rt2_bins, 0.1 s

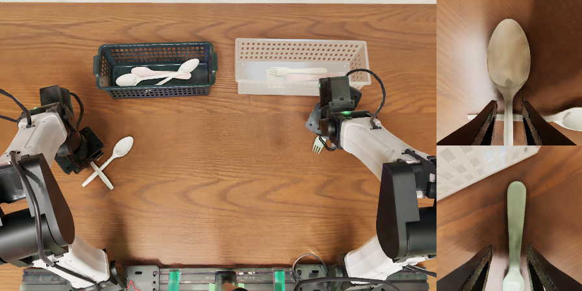R 377 -258 32, 40 -21 -89, -49 -87 -1, 36. L 280 334 23, 0 0 -100, 66 -75 0, 27. Camera 25 31 888, 32 -1 -95, 0 -100 1

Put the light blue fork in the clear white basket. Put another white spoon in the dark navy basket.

0 128 128 127 127 129 128 152 128 128 127 128 128 128 179
